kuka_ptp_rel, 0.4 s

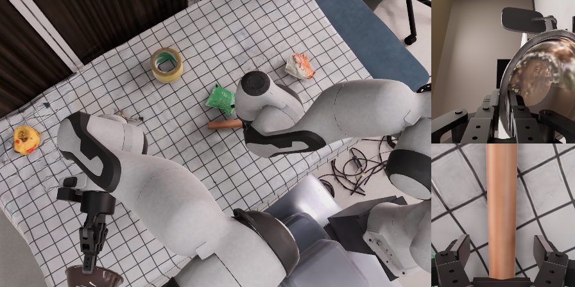R joints 23 26 4 -126 -4 152 97, 491 3 24, 0 -1 -100, -93 37 0, 60. L joints -13 15 27 -121 50 62 -97, 281 520 337, -86 50 0, 0 0 -100, 8. Camera 227 242 1184, 20 -10 -97, -44 -90 0

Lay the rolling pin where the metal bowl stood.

R: PTP_REL {A1 -0.06, A2 -0.20, A3 0.01, A4 -0.25, A5 0.04, A6 0.16, A7 -0.07}
R: GRIP(20.3)
L: PTP_REL {A1 0.06, A2 0.00, A3 -0.11, A4 0.00, A5 0.00, A6 -0.06, A7 0.00}
L: GRIP(0.2)
